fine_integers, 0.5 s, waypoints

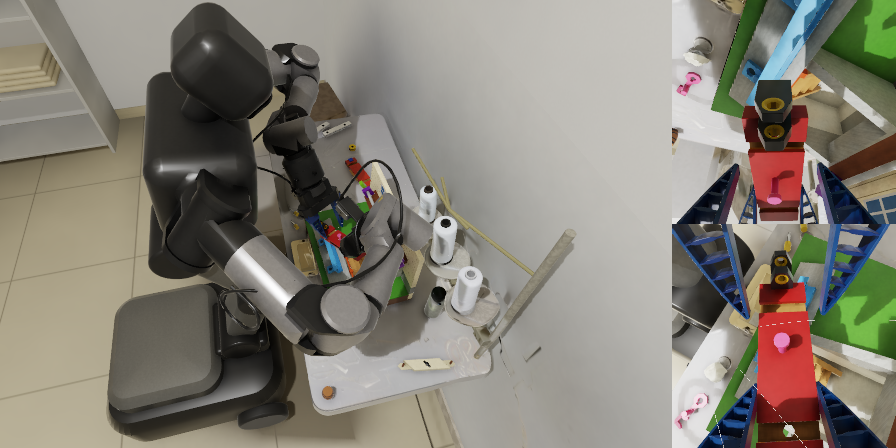R 286 -117 198, -25 43 -87, 87 49 0, 42. L 251 -56 204, 25 -44 -86, 86 51 0, 55. Camera 115 -677 1085, 14 58 -80, 97 -23 0
28550,-11717,19848,-13451,-23012,-3580,4171,25142,-5561,20351,13159,23139,-3615,5536

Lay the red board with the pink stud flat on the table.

28527,-11703,19843,-13464,-23012,-3580,0,25645,-6466,18515,13226,23106,-3607,5590
